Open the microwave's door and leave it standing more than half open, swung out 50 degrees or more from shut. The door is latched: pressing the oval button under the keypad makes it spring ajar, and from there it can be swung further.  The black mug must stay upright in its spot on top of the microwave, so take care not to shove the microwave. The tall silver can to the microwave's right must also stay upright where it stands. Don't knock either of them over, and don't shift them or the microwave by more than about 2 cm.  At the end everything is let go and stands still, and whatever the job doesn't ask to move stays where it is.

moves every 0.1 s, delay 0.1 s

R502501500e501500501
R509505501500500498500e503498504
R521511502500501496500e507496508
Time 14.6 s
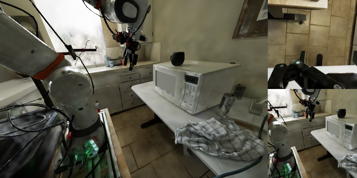C524 R483532397469594513458474587088e412448314

R535518502501501493500e512494514
R549526501500500491500e518492520
R559532499500499488500e524490525
R568538498500498486500e530490529
R575542496499497485500e535490531
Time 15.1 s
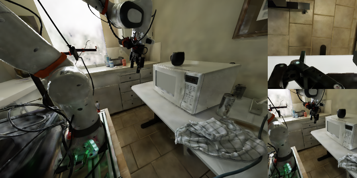C524 R499540397481597515457478588088e418446319

R579546493499496484500e540491533
R582548490498495483500e545493534
R583551487498493482500e549495533
R582552484497492481500e553498532
R579552482497491480500e556502529
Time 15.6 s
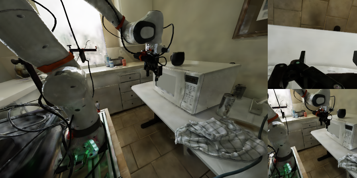C524 R532559392505599513449491586088e435444330

R574552481497489481500e558505526
R568550481498488481500e559509523
R563549481498487481500e560512519
R557547482498487482500e560515515
R550545482498487483500e559518512
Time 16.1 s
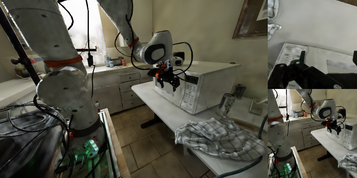C524 R556578384527595513438507578088e455447337

R543541483499487483500e557520507
R537537485500487484500e554522503
R530533488501488485500e549523501
R524529490501489486500e545523499
R519525493501490487500e539522497
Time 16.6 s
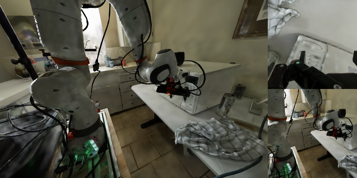C524 R568591377543589517431519570088e473454339

R514520494501491489500e533520496
R511515495501492490500e527517496
R509510497501494492500e520513495
R507505498501495494500e514509496
R505501500500497496500e508505497
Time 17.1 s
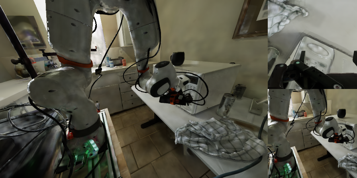C524 R570597375549585521429525566088e482459338

R505498501500497497500
R505496501500498497500
R505496500
R505496500
R503498500
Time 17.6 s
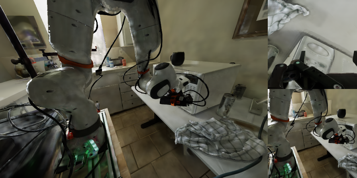C524 R571597375550584522428526564088e483460337

R502499500
hold
hold
hold
hold
